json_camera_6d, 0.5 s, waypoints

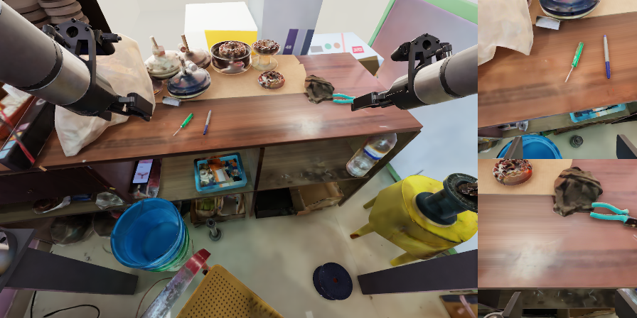R 362 -150 550, -9 -3 100, 99 -12 8, 87. L -255 -98 454, 1 11 99, 100 2 -1, 88. Camera 895, 0 -59 -81
{"right": {"position": [0.362, -0.150, 0.550], "rotation": [-0.112, -0.993, -0.035, 0.990, -0.115, 0.084], "gripper": 0.087}, "left": {"position": [-0.255, -0.098, 0.454], "rotation": [0.025, -0.994, 0.110, 1.000, 0.024, -0.008], "gripper": 0.088}}

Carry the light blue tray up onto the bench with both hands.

{"right": {"position": [0.362, -0.150, 0.550], "rotation": [-0.112, -0.993, -0.035, 0.990, -0.115, 0.084], "gripper": 0.087}, "left": {"position": [-0.193, -0.002, 0.623], "rotation": [-0.054, -0.998, 0.045, 0.997, -0.051, 0.059], "gripper": 0.088}}
